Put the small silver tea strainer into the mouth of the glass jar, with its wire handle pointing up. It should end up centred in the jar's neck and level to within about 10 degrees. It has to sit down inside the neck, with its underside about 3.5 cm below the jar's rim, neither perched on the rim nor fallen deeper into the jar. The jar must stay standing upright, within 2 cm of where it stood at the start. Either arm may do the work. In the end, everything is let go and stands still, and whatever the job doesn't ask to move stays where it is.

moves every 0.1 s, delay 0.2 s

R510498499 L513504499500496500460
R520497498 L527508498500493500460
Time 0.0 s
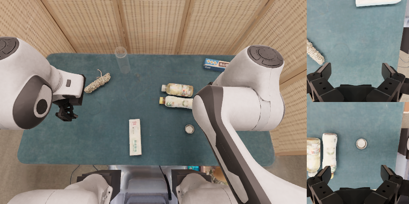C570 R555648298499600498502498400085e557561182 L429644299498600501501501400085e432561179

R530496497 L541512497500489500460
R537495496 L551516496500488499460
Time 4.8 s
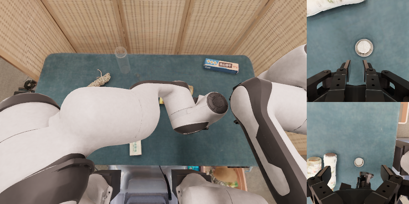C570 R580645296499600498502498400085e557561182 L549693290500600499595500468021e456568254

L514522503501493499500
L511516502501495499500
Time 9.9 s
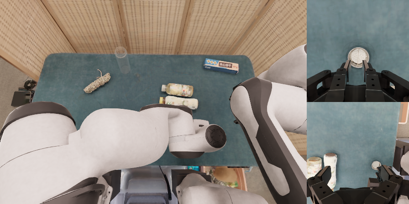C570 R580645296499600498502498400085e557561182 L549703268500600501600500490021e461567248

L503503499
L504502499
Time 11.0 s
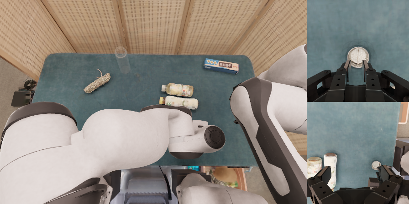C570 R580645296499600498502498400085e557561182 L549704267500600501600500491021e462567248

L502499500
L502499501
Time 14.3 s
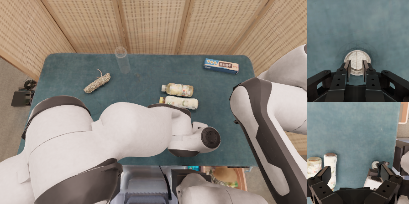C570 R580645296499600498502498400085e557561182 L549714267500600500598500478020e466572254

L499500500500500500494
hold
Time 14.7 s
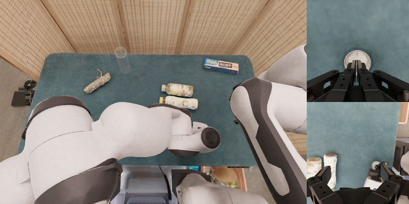C570 R580645296499600498502498400085e557561182 L549714268500600500598500479002e466572254

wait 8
L499490501
L498479502500500501497
L492463509
L485448516501500503497
L474436528501500504497
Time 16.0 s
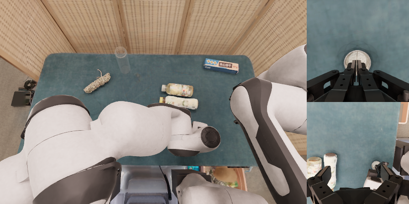C570 R580645296499600498502498400085e557561182 L550712268502600499598498479002e464571254

L465430536502500505497
L457432542502501505497
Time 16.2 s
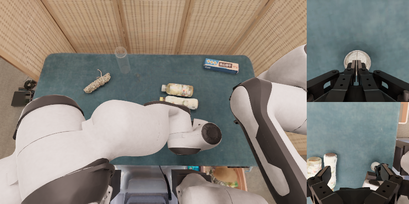C570 R580645296499600498502498400085e557561182 L548706272501600499598499479002e461568252

L452438543502501505497
L454450537501500504497
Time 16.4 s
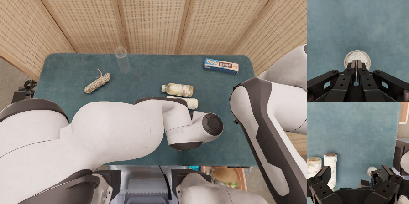C570 R580645296499600498502498400085e557561182 L544696279500600500598500479002e456564247

L458460529500500504497
L464467523499500503497
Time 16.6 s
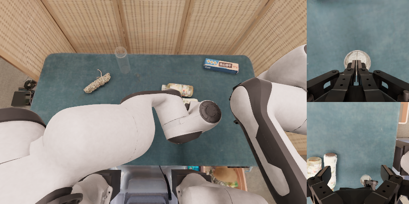C570 R580645296499600498502498400085e557561182 L538688288498600502598503479002e452561242

L474476511498501502497
L476477512498501502497
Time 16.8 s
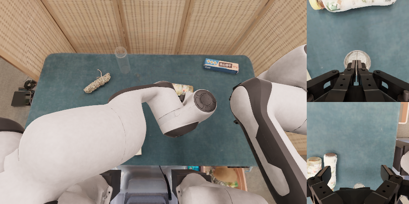C570 R580645296499600498502498400085e557561182 L532684294496600503598504479002e450559239

L475476515498501502497
L472473521497500502497
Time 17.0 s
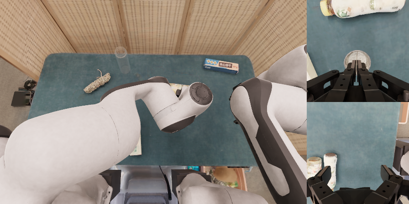C570 R580645296499600498502498400085e557561182 L530682296496600503598505479002e449559237

L478475516
L478474518
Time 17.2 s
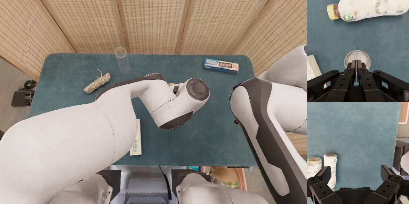C570 R580645296499600498502498400085e557561182 L525680301494600504597506479002e448558236

L479474519497500501497
L477473522
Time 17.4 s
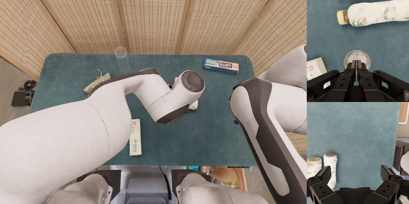C570 R580645296499600498502498400085e557561182 L522678305494600504598507479002e447558236

L483476516
L482476518
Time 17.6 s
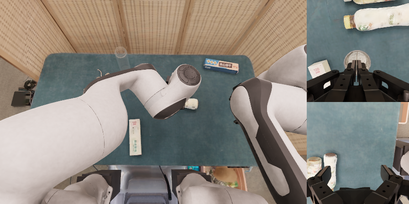C570 R580645296499600498502498400085e557561182 L517676310492600504598508479002e446557236

L480476519497501500497
L477475523
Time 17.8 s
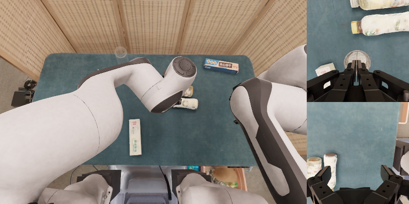C570 R580645296499600498502498400085e557561182 L515674313492600504598508480002e446557236

L482478517
L482478519498501501497
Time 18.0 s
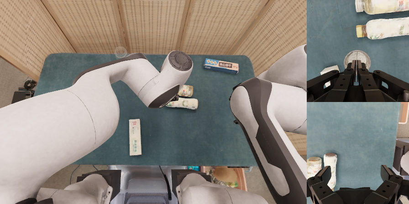C570 R580645296499600498502498400085e557561182 L511673317492600504598509480002e445557237

L481479520
L479479525498502501497
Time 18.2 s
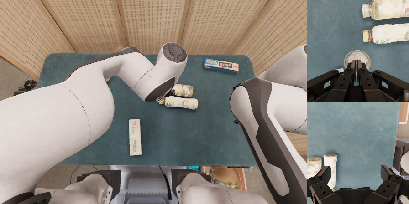C570 R580645296499600498502498400085e557561182 L508671322492600504598509480002e444557237

L483482520498502501497
L481483524498502501497
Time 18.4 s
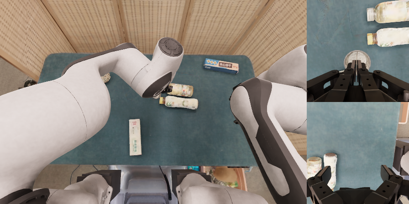C570 R580645296499600498502498400085e557561182 L504669327491600504598509480002e443557238

L481485526497502502497
L479486531497502502497
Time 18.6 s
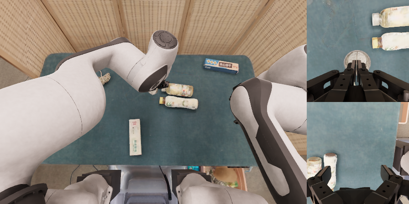C570 R580645296499600498502498400085e557561182 L500667331491600504598509481002e443558238

L485489525497503502497
L484490528497503501497
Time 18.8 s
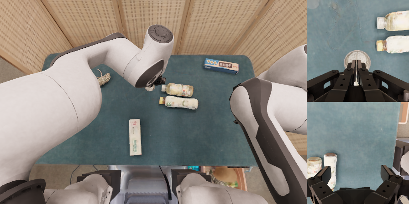C570 R580645296499600498502498400085e557561182 L497665334490599505598510481002e442558239

L483491530497503501497
L480490534497502501497
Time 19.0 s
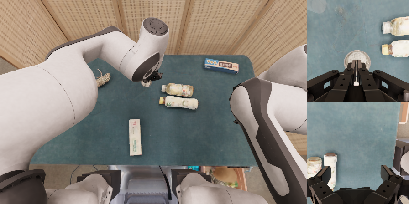C570 R580645296499600498502498400085e557561182 L492664339489599505598511481002e441558241

L485490527497502501497
L485491528497502501497
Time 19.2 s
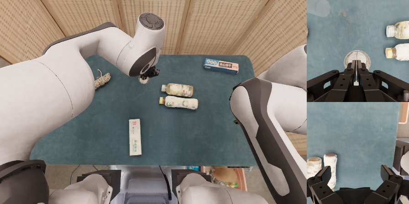C570 R580645296499600498502498400085e557561182 L488664344489599505597512481002e441559244

L484491530497503502497
L481491534498503502497
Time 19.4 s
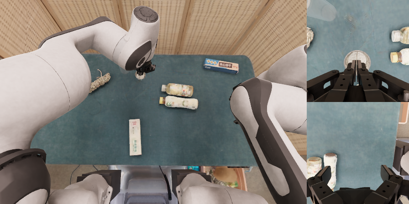C570 R580645296499600498502498400085e557561182 L486663348489599505597512481002e440560246

L486491527498503501497
L484492529497502501497
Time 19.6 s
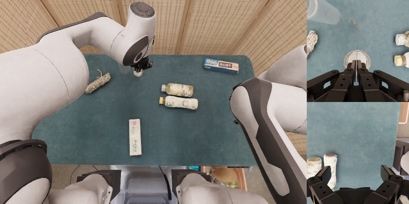C570 R580645296499600498502498400085e557561182 L482663352488599505597513481002e439561248

L483492530497502501497
L480492535497502501497
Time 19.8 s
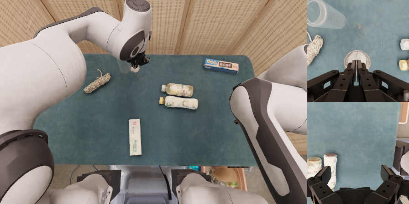C570 R580645296499600498502498400085e557561182 L478662358487599505597513481002e438562252

L486492528498503501497
L485494530498503501497
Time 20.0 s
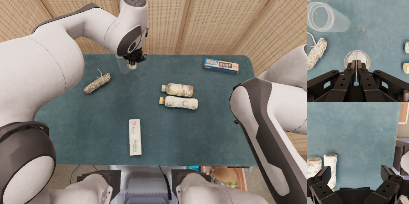C570 R580645296499600498502498400085e557561182 L475662361487599505597514481002e438563254

L484494531497503501497
L482494533497502501497
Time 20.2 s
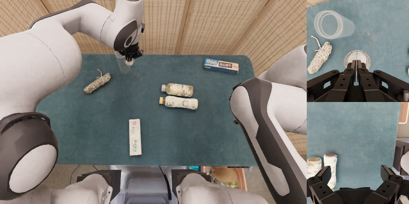C570 R580645296499600498502498400085e557561182 L470662367486599505597515481002e437566258

L486493528497502501497
L488494527498502501497
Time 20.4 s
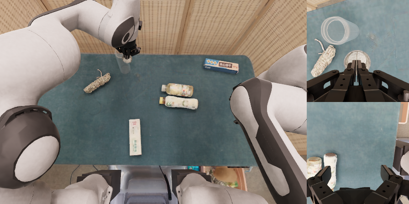C570 R580645296499600498502498400085e557561182 L468662370486599505597515481002e436567260

L491494523498503501497
L493494520498503501497
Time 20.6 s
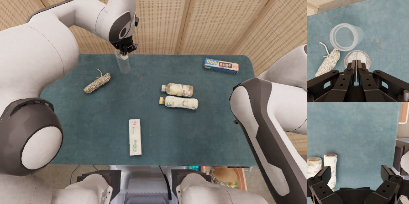C570 R580645296499600498502498400085e557561182 L464662375485599505597516481002e436569263

L495493517498503501497
L496492514498502501497
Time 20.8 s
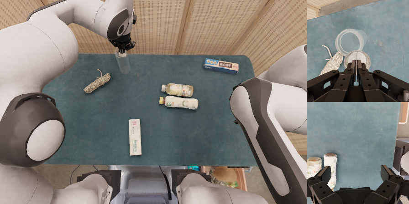C570 R580645296499600498502498400085e557561182 L462663378485599505597516481002e435571265

L500492509498502501497
L501492507497503501497
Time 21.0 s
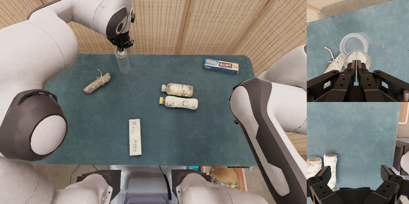C570 R580645296499600498502498400085e557561182 L459663381484599505597517481002e435572267

L502491506497503501497
L501491506498503500497
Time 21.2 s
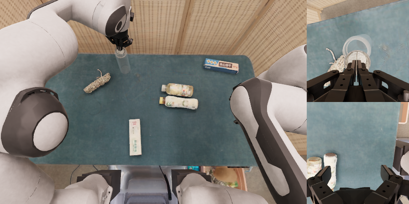C570 R580645296499600498502498400085e557561182 L459663383484599505597517481002e435573268

L500492507498503500497
L500492507498503501497
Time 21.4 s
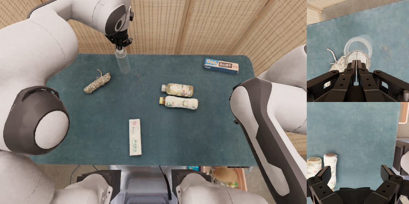C570 R580645296499600498502498400085e557561182 L458663383484599505597517481002e435574269

L501492506498502501497
L504492503498502500497
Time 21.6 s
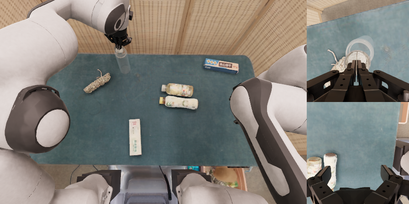C570 R580645296499600498502498400085e557561182 L457664385484599505597517481002e434575270

L506491501498502500497
L506491500498503500497
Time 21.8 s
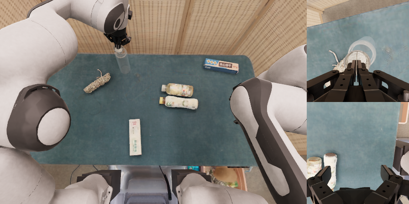C570 R580645296499600498502498400085e557561182 L456664385483598505597517481002e434575270

L506491499498503500497
L506491499498503500497
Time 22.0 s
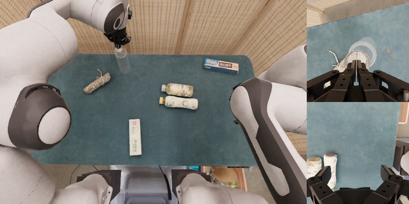C570 R580645296499600498502498400085e557561182 L456664386483598505597517481002e434575271

L507492499
L507494499
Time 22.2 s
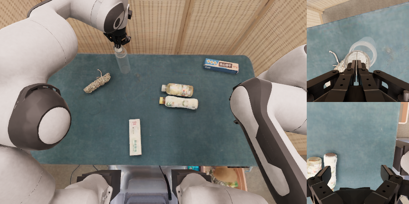C570 R580645296499600498502498400085e557561182 L456663386483598505596517480002e434575271

L506497499
L503500499
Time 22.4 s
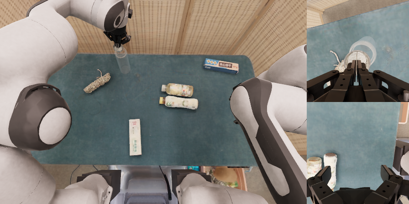C570 R580645296499600498502498400085e557561182 L457661386483598504596518479002e435575271

L501502499
L499503500
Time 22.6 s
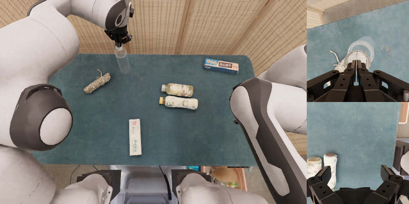C570 R580645296499600498502498400085e557561182 L458661386483598504596518478002e435575271

L500502500
hold
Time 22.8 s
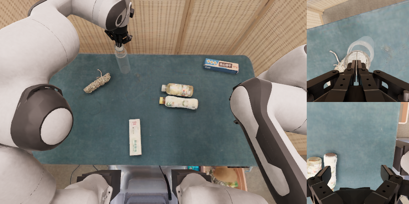C570 R580645296499600498502498400085e557561182 L458661386482598504596518478002e435576271

L502499499
L502498499
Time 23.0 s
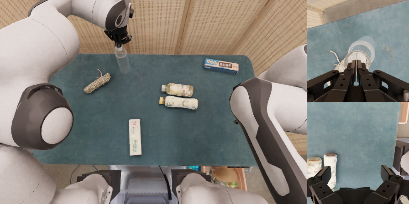C570 R580645296499600498502498400085e557561182 L457662386482598504596518478002e435576271

L502499499
L501499499
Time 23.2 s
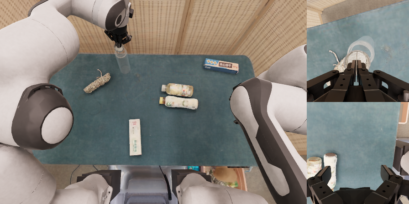C570 R580645296499600498502498400085e557561182 L458662386483599504596517478002e435576271

hold
hold
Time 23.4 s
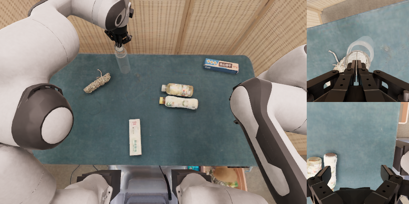C570 R580645296499600498502498400085e557561182 L458662386483599504596517479002e435576271

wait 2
L498503501
L496506503
L496506503
L496510503
